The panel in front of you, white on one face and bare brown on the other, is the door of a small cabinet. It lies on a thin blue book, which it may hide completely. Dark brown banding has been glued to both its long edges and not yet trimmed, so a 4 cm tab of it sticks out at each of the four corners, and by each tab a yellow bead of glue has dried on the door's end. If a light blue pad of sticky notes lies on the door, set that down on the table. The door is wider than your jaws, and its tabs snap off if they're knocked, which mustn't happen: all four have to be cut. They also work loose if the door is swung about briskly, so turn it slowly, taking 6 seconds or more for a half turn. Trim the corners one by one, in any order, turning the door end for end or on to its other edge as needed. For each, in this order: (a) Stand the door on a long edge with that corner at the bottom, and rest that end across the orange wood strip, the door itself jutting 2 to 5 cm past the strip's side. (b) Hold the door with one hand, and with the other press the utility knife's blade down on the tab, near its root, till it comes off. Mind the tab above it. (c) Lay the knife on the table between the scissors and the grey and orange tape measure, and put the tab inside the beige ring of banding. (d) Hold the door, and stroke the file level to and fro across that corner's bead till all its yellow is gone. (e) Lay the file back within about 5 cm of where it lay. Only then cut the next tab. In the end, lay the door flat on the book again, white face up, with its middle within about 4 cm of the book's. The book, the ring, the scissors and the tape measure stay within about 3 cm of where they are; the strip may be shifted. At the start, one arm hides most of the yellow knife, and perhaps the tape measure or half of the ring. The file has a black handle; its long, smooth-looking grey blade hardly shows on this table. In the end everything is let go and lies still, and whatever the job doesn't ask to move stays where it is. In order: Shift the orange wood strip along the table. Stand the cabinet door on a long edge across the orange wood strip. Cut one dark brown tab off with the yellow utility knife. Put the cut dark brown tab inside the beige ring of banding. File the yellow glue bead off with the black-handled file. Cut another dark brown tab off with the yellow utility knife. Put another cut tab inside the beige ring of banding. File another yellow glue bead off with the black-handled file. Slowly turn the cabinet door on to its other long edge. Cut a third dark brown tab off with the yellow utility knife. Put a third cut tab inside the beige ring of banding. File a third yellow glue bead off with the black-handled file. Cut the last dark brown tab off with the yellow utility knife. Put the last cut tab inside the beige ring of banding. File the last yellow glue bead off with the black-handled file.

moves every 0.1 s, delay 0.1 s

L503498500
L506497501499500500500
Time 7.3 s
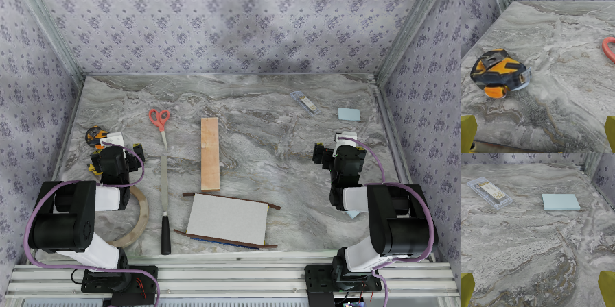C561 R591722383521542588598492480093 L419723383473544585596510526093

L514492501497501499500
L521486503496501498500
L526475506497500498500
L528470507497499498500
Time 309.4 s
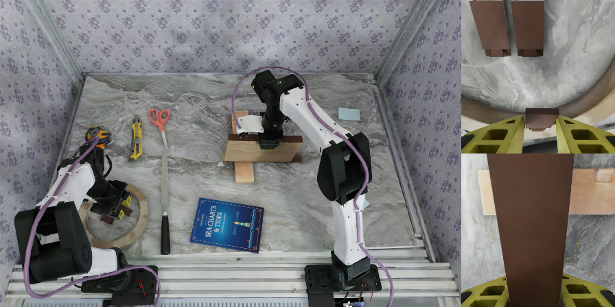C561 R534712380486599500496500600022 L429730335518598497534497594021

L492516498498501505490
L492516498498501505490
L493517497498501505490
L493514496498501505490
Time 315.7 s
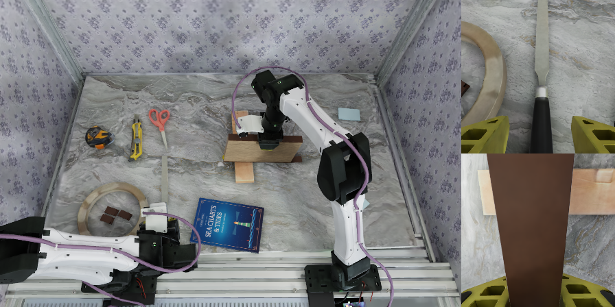C561 R534712380486599500496500600022 L458724325490564576599503510044

L500497502
L501498501
hold
hold
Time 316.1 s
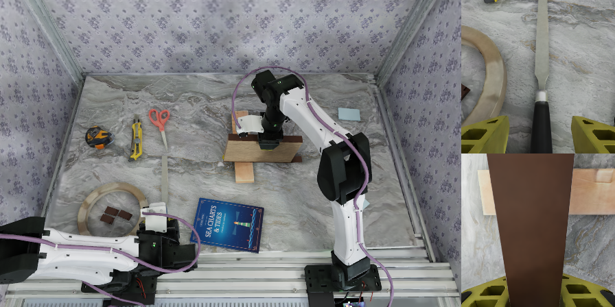C561 R534712380486599500496500600022 L458724325491562578599502511044

hold
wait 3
L502501500500500499500
L504500500500501498500
L507502501500501497500
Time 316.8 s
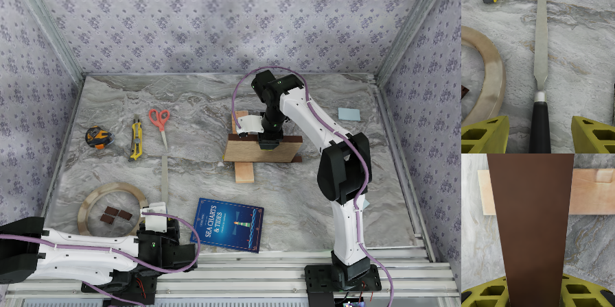C561 R534712380486599500496500600022 L459724325492562578599500510044

L510503502501502496500
L510508503501502496500
L509511504501502497500
L506515505
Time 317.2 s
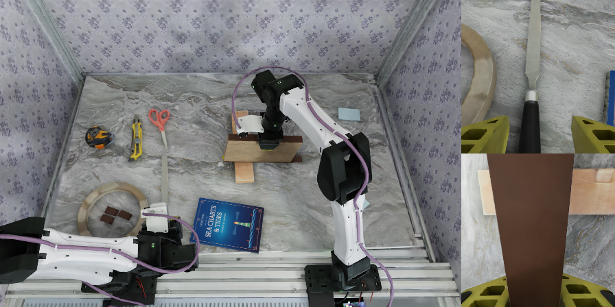C561 R534712380486599500496500600022 L461725325495562578599495510044

L503517505
L500518506500501502500
L498517506
L499515505500501503500
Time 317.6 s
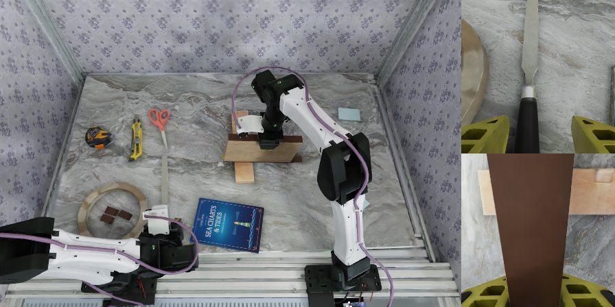C561 R534712380486599500496500600022 L461731326497562579599494509044

L501513504
L502512505
L502511505
L501511505
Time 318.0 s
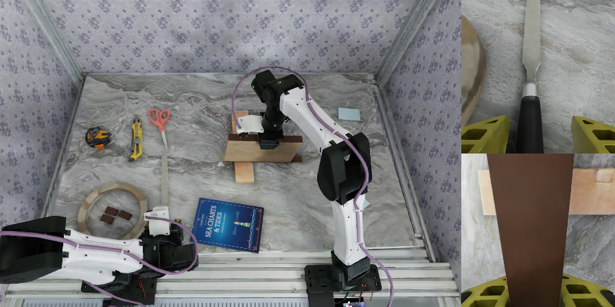C561 R534712380486599500496500600022 L460735327496561579600495508044

L501510504
L500508503499500502500
L498507503499500503500
L496507502498499504500
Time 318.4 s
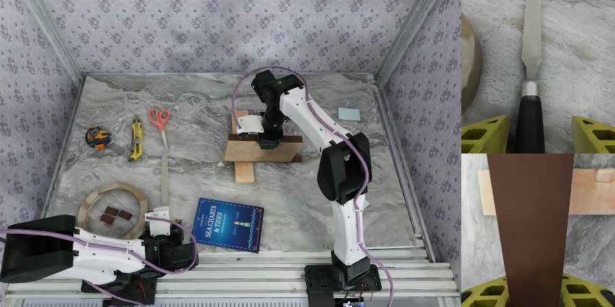C561 R534712380486599500496500600022 L460737328496561579600495508044

L495508502498500505500
L494508501498500505500
L494507500498500505500
L496505500498500504500
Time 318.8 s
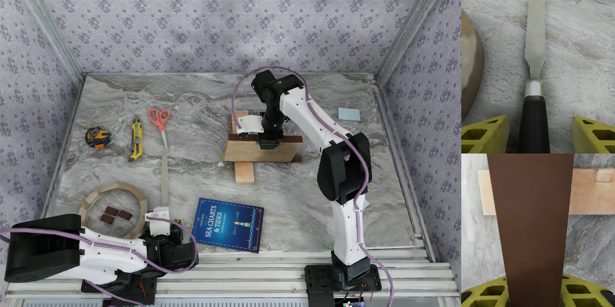C561 R534712380486599500496500600022 L459739328495561579600497509044

L497504501498500504500
L497504501499500503500
L497504501499500503500
L497504501498500503500
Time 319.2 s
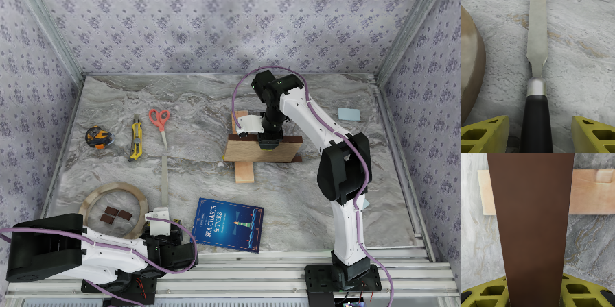C561 R534712380486599500496500600022 L459739328494561579600498509044

L498502501
hold
L501502499
L501502499
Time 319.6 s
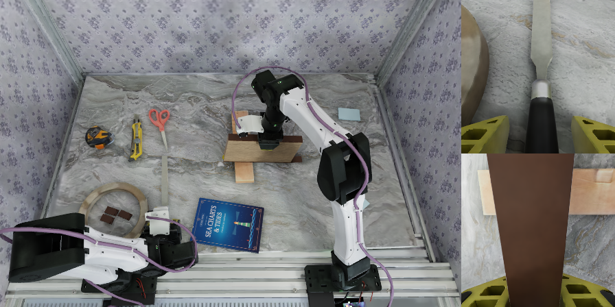C561 R534712380486599500496500600022 L458739328492561579600501509044

L501502499
L501501499
hold
hold
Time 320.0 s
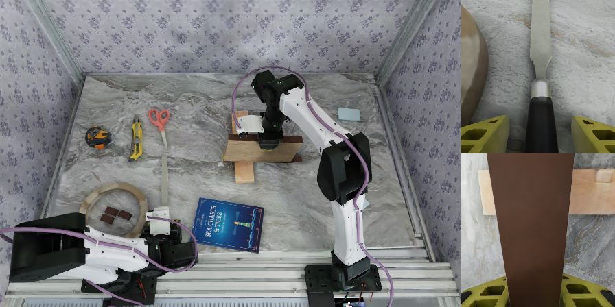C561 R534712380486599500496500600022 L458740328492562578600501509044

hold
L501500499500500500460
L501500499500500500460
L500501499500500500477
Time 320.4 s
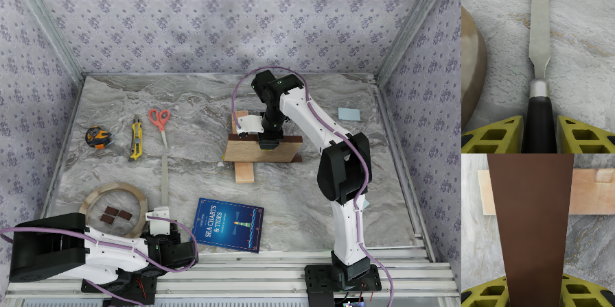C561 R534712380486599500496500600022 L458740328493562578600501509020

L500500499500500500480
L500500499500500500480
L500500499500500500480
L498501499499500501490
L496501499499499502490
L494499498499500503490
L492497498499500505490
L493492498499500505490
L494487498499500504490
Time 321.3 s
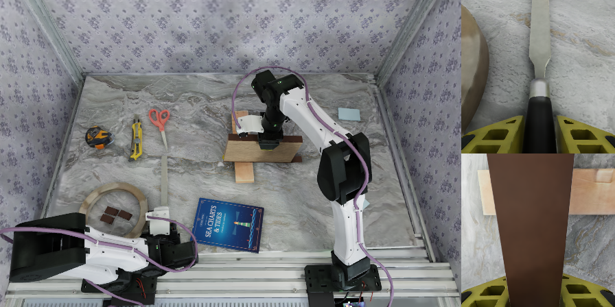C561 R534712380486599500496500600022 L457740328491562578600503509020

L503480501500502501490
L513475504501504498490
L524471512503505496490
L531470519503507497490
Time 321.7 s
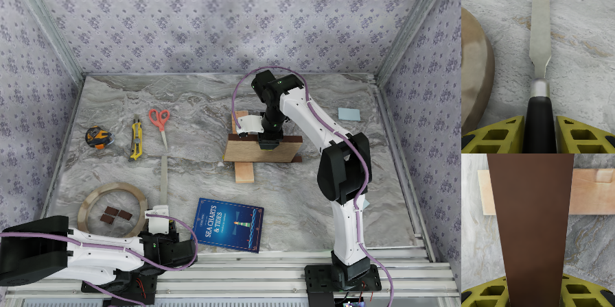C561 R534712380486599500496500600022 L459735328494564576600502507020

L534473528504506498490
L538474533505507497490
L536477531505507496490
L538480535506508495490
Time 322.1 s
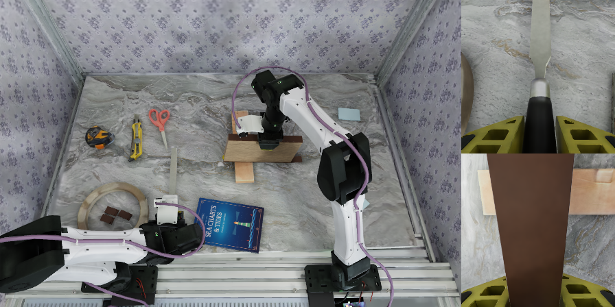C561 R534712380486599500496500600022 L465731333495565575600504504020

L540482539506508495490
L535483535506507495490
L537483539507507494490
L537483544508506494490
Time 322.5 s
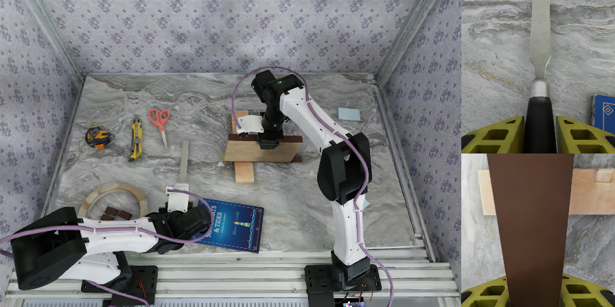C561 R534712380486599500496500600022 L471731341497567574600506499020

L532484538508504494490
L533484539508504493490
L533483540508504493490
L528483536508502493490
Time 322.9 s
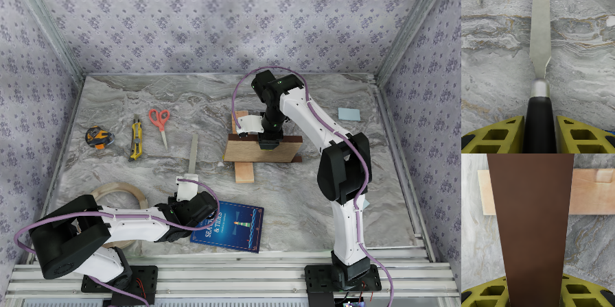C561 R534712380486599500496500600022 L477733350498568574600507496020

L529482531508502493490
L530482527508501493490
L526483523508501493490
L526483520508500493490
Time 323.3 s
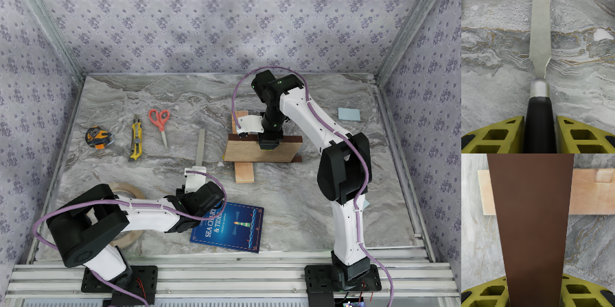C561 R534712380486599500496500600022 L482734355499568573600507494020

L525483516508500494490
L526483515508500494490
L524482514508500494490
L522483511508500494490
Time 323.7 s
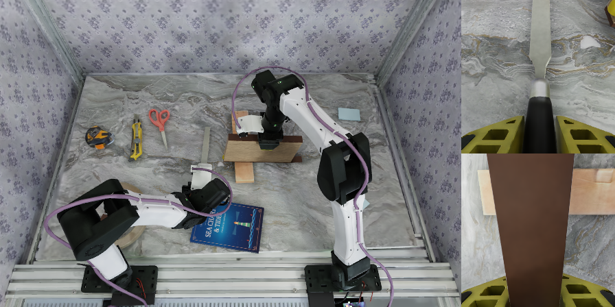C561 R534712380486599500496500600022 L485734357500568574600507494020

L522483511508499494490
L521484511508499494490
L520483511508499494490
L518483511508498494490
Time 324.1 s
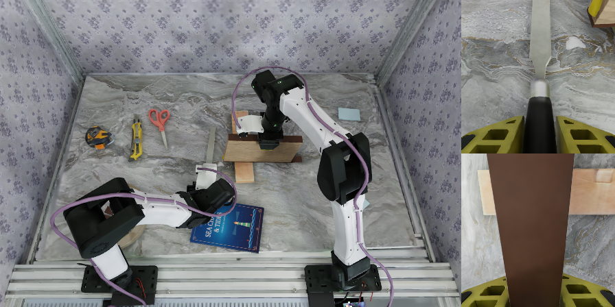C561 R534712380486599500496500600022 L489735357502568574599506492020

L516483511508498494490
L513483511508498494490
L511483511508497495490
L511483510507497495490
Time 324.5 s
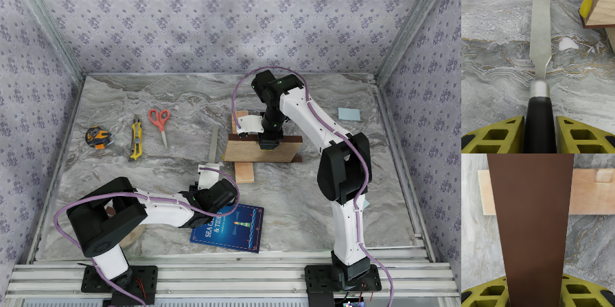C561 R534712380486599500496500600022 L490735357502568574599506492020

L510483510507498495490
L510482510508498495490
L508484509507498495490
L507486508506498496490
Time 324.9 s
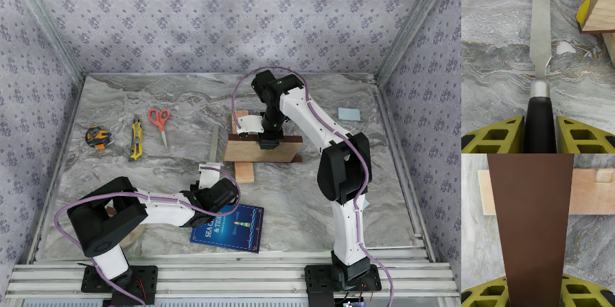C561 R534712380486599500496500600022 L492733358502566575600505492020

L506488507505498496490
L504492505504499497490
L502496502
hold
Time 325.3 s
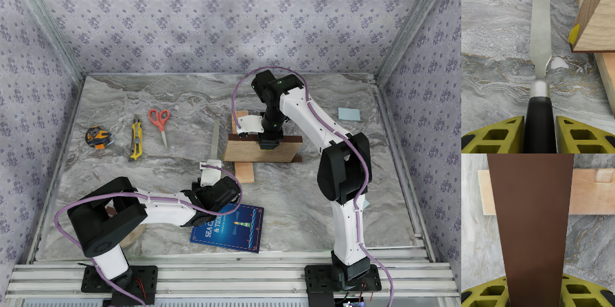C561 R534712380486599500496500600022 L493731360503563578600502494020

hold
L499501498
L499501498
L499501498
L498501499
L498501499
L498501499
L498501499
L498501499
R499503500 L501503502499501500490
R499504501 L505504505499502500490
R499504502 L511506506499503500490
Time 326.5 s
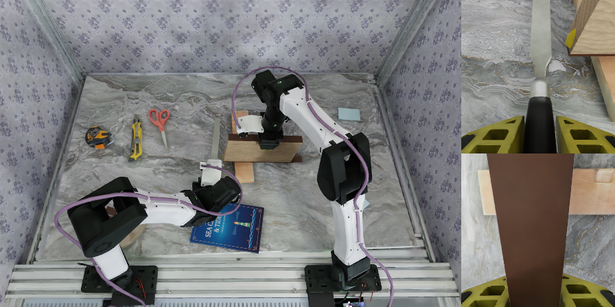C561 R534712380486599500496500600022 L494730360504562578600501494020

R499505502 L518507506499504500490
R498506502 L521509501498504501490
R498506503 L522508497499504501490
R498507503 L522507489499503500490
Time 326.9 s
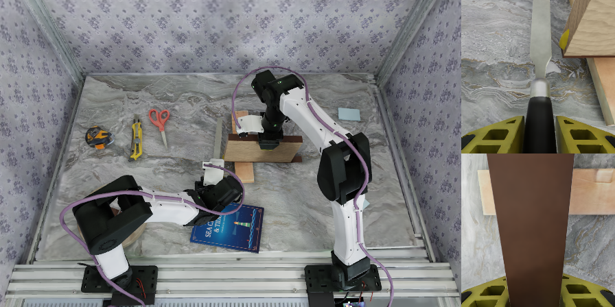C561 R534712380486599500496500600022 L496731361505562579600501493020

R498506503 L518508484
R498506503 L519508480498502500490
R498506503 L521509477497503500490
R498506503 L521509475496504499490
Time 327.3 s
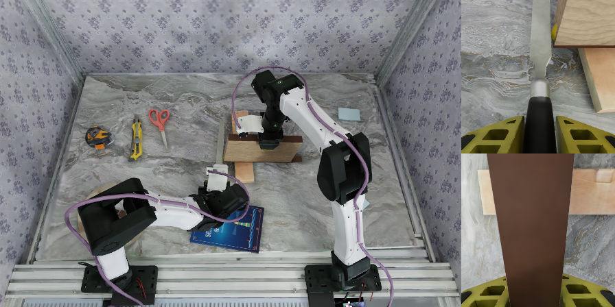C561 R534712380486599500496499600022 L498732357503560580600503495020

R498506503 L520509475496504499490
R498506503 L513507478495503498490
R498506503 L505505481495502499490
R497506503 L500503494495502499490
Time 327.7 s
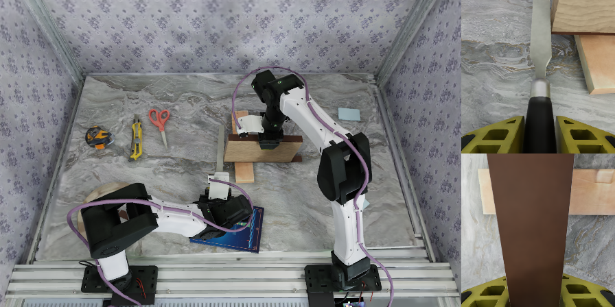C561 R534712380486599500495499600022 L498732352501559581600503497020

R497506503 L495501505495502500490
R498506503 L496500519495502500490
R498506503 L498499531495502500490
R498506503 L504500531496502500490
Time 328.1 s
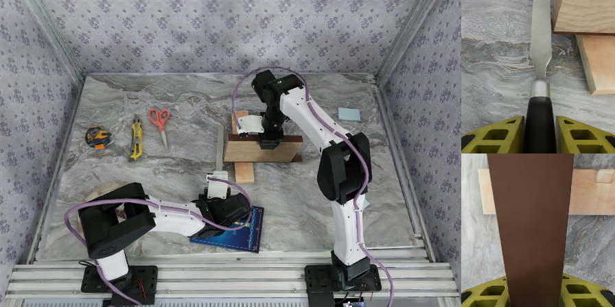C561 R534712380486599500495499600022 L496732355501561579600502498020

R498506503 L513500525497504500490
R498506503 L521504509498505500490
R498506503 L520510497497505501490
R498506503 L516514488497504502490
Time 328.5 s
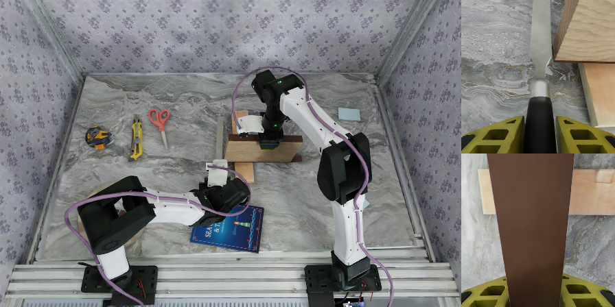C561 R534712380486599500495499600022 L498730360502560580600500498020

R498506503 L517512483497503502490
R497506503 L517511479497502501490
R497506503 L519512475496503501490
R497506503 L519511474495504501490
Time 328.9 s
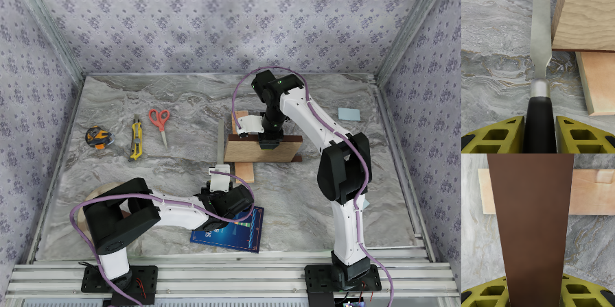C561 R534712380486599500494499600022 L499731356500559581600502499020

R497506503 L519511474495505500490
R497506503 L511509478495506500490
R497506503 L502507482494507499490
R497506503 L494505490494509499490
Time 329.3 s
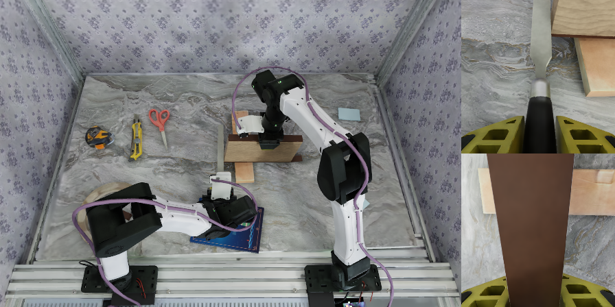C561 R534712380486599500494499600022 L499732351499559581600503500020

R497506503 L488502498494510499490
R497506503 L493497516496508500490
R497506503 L498496531498505500490
R497506503 L505499535498504501490
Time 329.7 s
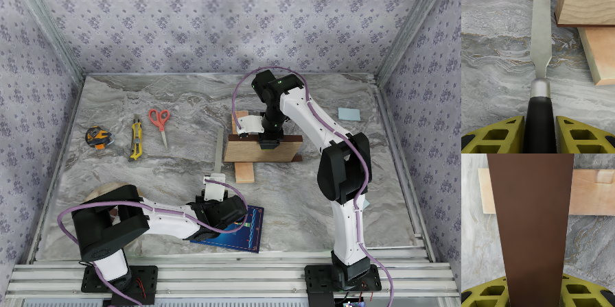C561 R534712380486599500494499600022 L495732353503561579600501495020

R497506503 L512500532498505500490
R497506503 L520503519498506500490
R497506503 L522508507498505501490
R497506503 L519511494497505501490
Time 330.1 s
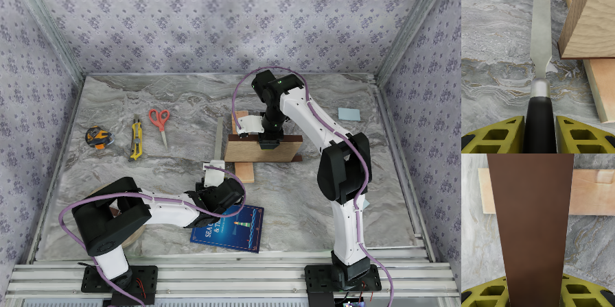C561 R534712380486599500494499600022 L497730360504560580600500494020

R497506503 L518511487497504501490
R497506503 L517510481497503501490
R497506503 L518510478497503501490
R497506503 L518511475496503500490
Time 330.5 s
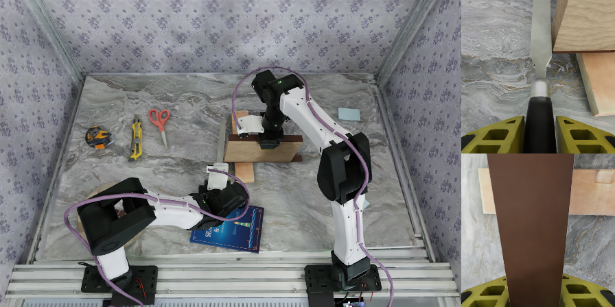C561 R534712380486599500494499600022 L498731357504560580600502494020

R497506503 L519511473496504500490
R497506503 L513510475495504500490
R497506503 L507509476494504500490
R497506503 L495507482494504499490
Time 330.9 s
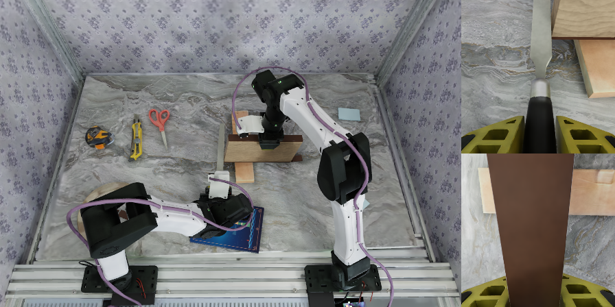C561 R534712380487599500493499600022 L499731352501558581600502497020

R497507503 L483505486494503500490
R498506502 L471500495494503500490
R498505502 L465494506496501500490
R498505502 L471495510497501500490
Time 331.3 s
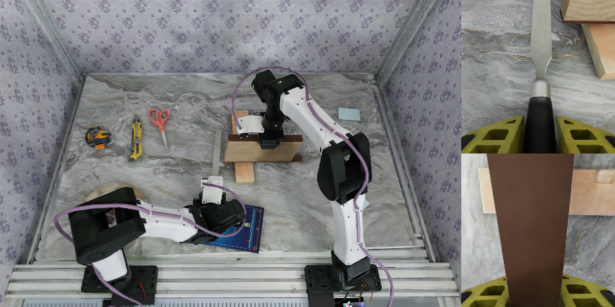C561 R534712380487599500494499600022 L491731349503561579600501496020

R498504501 L477495514498502501490
R498504501 L485497515497504501490
R498504501 L487496516497504501490
R499504500 L490496514497504501490
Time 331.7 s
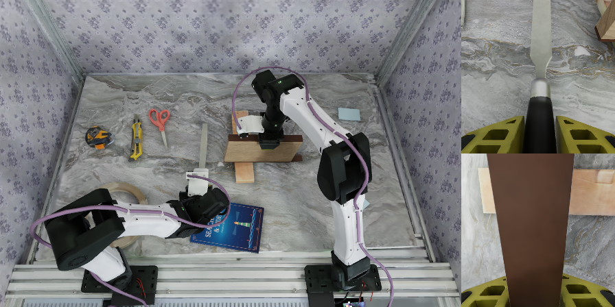C561 R534712380487599500494499600022 L484729353501561579600501498020

R499503500 L494497511498505501490
R499503500 L497500507497505501490
R499503500 L498501506497505501490
R499503500 L499500506498504500490
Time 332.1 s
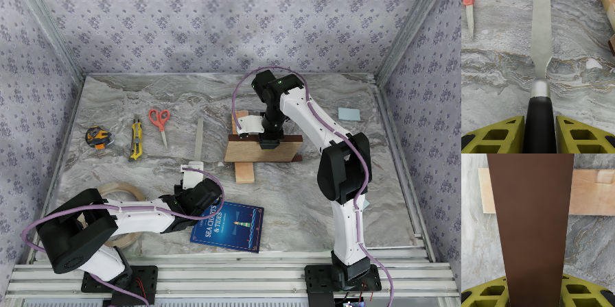C561 R534712380487599500494499600022 L481727357501561579600502497020

R499502500 L499498508498504499490
R499502499 L499497508498504499490
R499502499 L499497509498504499490
R499502499 L501498507499504499490
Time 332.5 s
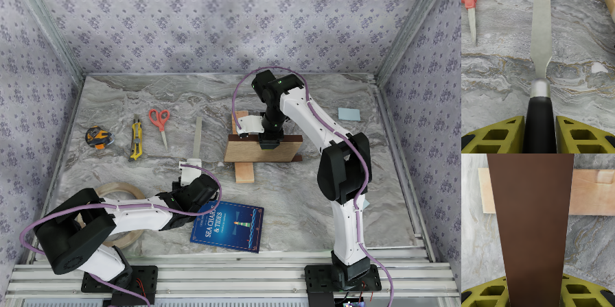C561 R534712380487599500494499600022 L479727359501562579600503497020

R499502499 L503498505499504499490
R499502499 L504498503499503498490
R499502499 L504499503499503498490
R499502499 L504499503499503498490
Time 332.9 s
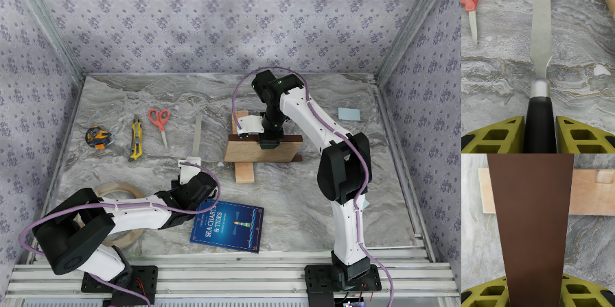C561 R534712380487599500494499600022 L479727360501562579600503496020

R499502499 L504499503499503498490
L503499502
R499502499 L503499501
L502499501
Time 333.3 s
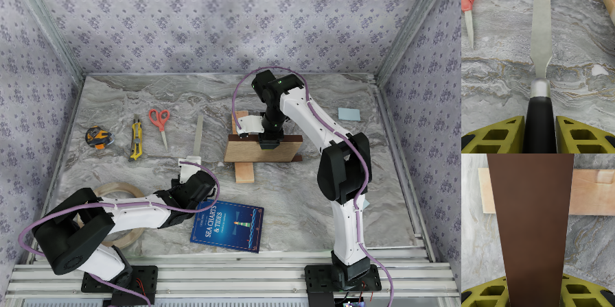C561 R534712380487599500494499600022 L479727360503563578600502494020

R499502499
R499502499
R499502499
R499502499
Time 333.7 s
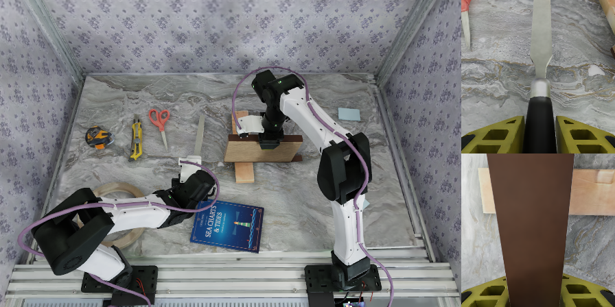C561 R534712380487599500494499600022 L480726361505563578600501493020

R499502499
R499502499 L497501499500498500490
R499502499 L494502498499496501490
R499502499 L485504491498493502490
R499502499 L476506484497489504490
R499502499 L467507474497487505490
R500502499 L459509465497486507490
R500502499 L460509463497488508490
